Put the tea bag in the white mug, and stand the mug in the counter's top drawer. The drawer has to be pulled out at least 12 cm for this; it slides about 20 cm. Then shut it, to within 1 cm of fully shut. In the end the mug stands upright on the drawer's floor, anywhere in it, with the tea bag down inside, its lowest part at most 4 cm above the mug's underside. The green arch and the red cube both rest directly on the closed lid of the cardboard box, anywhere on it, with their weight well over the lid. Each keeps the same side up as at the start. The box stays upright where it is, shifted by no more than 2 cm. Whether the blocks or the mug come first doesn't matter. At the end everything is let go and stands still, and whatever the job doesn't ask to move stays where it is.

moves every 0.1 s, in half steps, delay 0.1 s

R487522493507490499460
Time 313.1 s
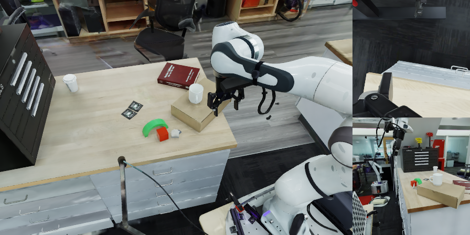C549 R548679410513595472407502464088e613611336

R471546487512482498460
R450582476522466495460
R437610466531454493460
R432626460535448492464
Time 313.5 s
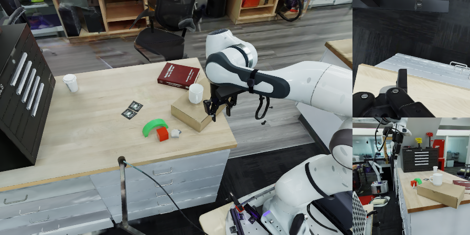C549 R542686408515597479410505456059e612611336

R432632457538444493474
R433632462538444493485
R433630465538444493495
R430630467538444493500
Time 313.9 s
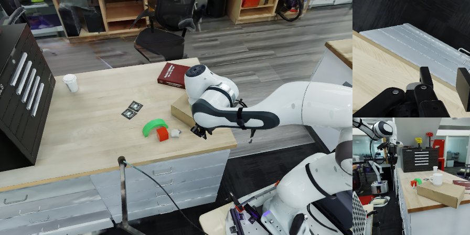C549 R529706401522598503426518435028e611611334

R425632468538446493500
R422632468536446494500
R418634466536448494500
R414634464535448495500
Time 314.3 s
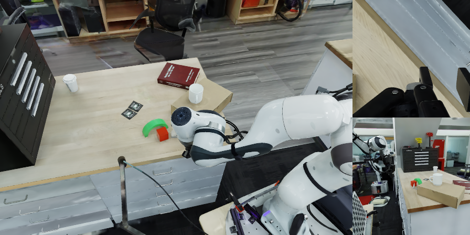C549 R518726396521593529449536422028e604612337

R410636462533448496500
R407638462530448496500
R404642462529450495500
R401638467527450496500
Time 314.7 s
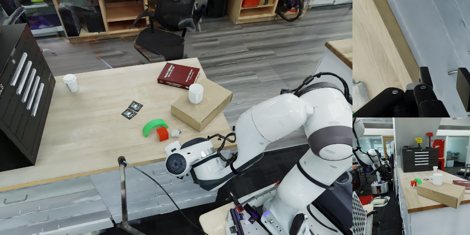C549 R507745391511584553475554420028e591614350

R400632475530450496500
R405626494532452495500
R411624508532456495500
R422612527530462496500
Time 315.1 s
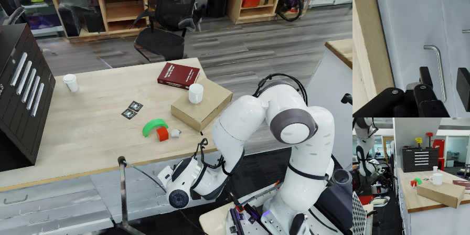C549 R495764386496574567500567425028e572624365

R433602541527466496500
R450578546519478498500
R461554544513488500500
R470526532508496501500
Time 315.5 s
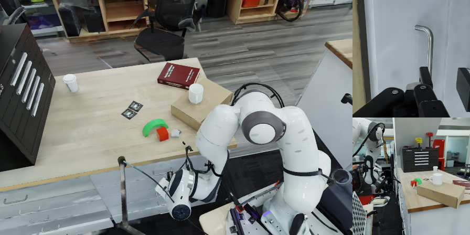C549 R488779391485567573514574434028e559636371

R475506520508498504500
R480496511507498502500
R484492505507498502500
R487492506507500502500
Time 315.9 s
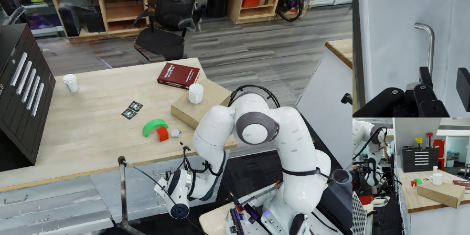C549 R486782393485567573515575435028e557640373

R488494507507500502500
R489496506
R494500505
R497502503
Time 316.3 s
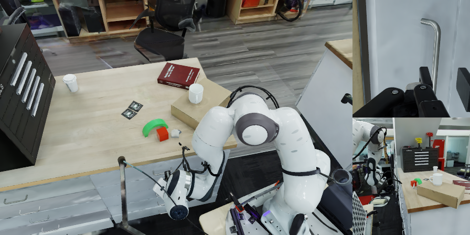C549 R485781394484564575514576437028e556640373

hold
hold
hold
hold
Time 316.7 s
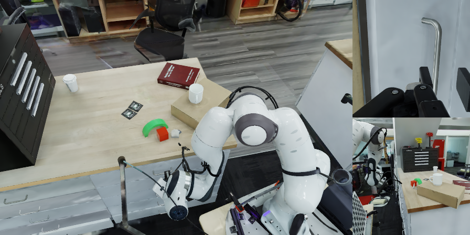C549 R485781394484564575514577437028e556640373

hold
R497516518
R492532535
R488548548
R487558554
R485562551
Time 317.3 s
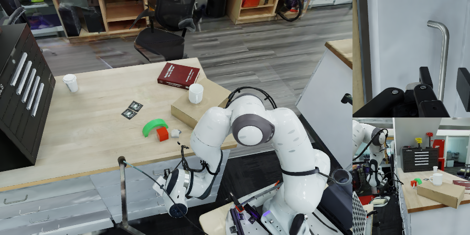C549 R484784399484563576514578439028e554643374

R482560545494500499500
R485548533493500501500
R488538520492500499500
R491524508490500500472
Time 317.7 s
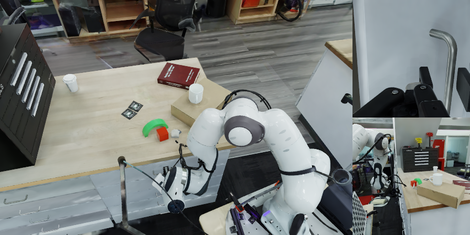C549 R482791407484561577514579440028e551649378

R493514501490498500472
R495508497493498501474
R497506497493498501485
R496500501496498501491
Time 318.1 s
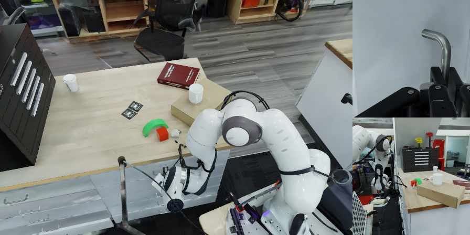C549 R482794407484563576514578439009e551651379

R496500501496498501491
R496500501496498501491
R496500501
R496500501
R496500501
R496500501
R498500488
R503500475
R509500441
R517500409
R526500371
R533500337
R538500318494498499491
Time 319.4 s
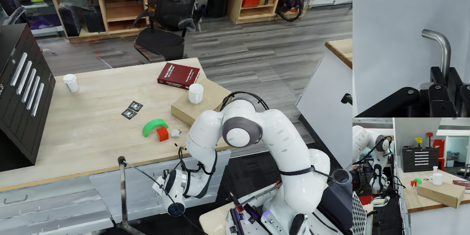C549 R483794401484562577513578439009e550651377

R538500312494498499491
R538500318494498499491
R535500330494498499491
R529500358494498499491
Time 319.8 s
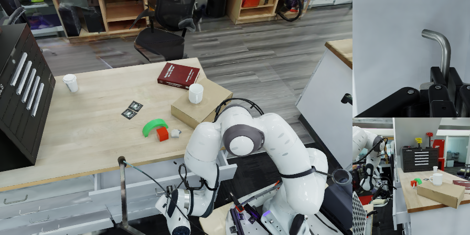C549 R488794379484562577513578439009e547650369

R525500385
R518500414
R514500435
R509500454497500497519
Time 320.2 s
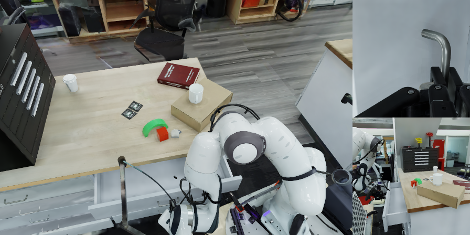C549 R491794364483563576513577438009e545650362

R506500467497500497519
R504500473497500497519
R506500482499502498510
R510502490
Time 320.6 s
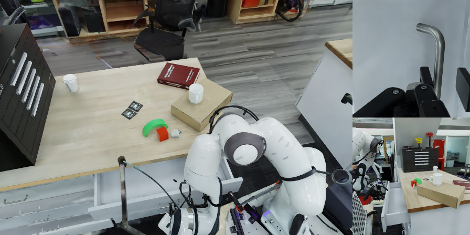C549 R491794360482564575514577438028e544651361

R511502491
R511502491
R508500494
R506498498
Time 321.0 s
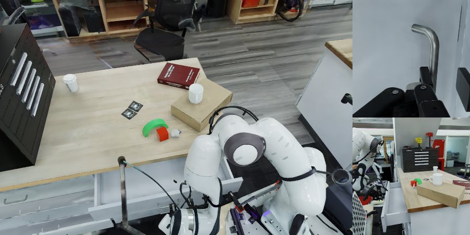C549 R491794359483564574514576437028e544651361

R503496500
R503496500
hold
hold
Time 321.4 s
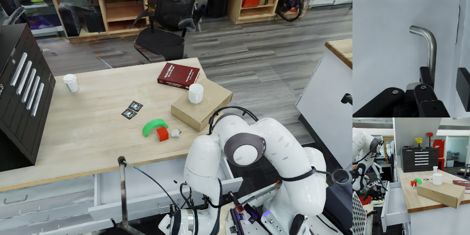C549 R492794359484565575514576437028e544651361

hold
hold
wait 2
R507478487493500498500
R513456469483500495500
